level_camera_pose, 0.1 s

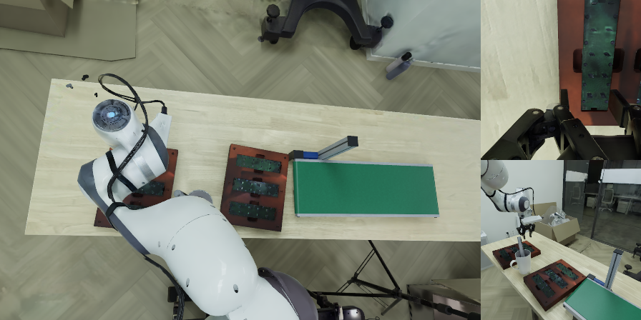R -161 895 211, -5 100 5, -12 4 -99, 47. Camera 1004, 18 96 20, 98 -18 0
R460724303495600505488504401047

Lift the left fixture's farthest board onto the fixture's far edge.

R460726303497600504490504401048
